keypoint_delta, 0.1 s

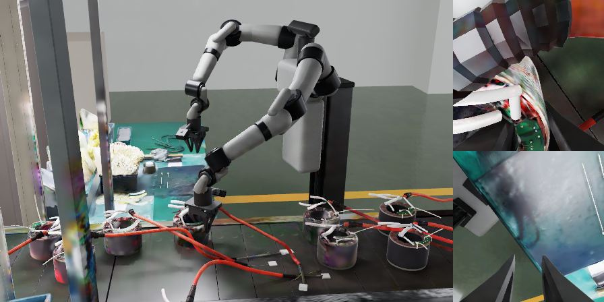R -126 697 1927, 1 100 0, -90 0 43, 25. L -71 790 1456, 1 100 0, 86 -1 -51, 25. Camera 851, 0 34 94, 100 0 0

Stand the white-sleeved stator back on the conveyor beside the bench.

R500500500504500498496500502 L500506496479500510521499485
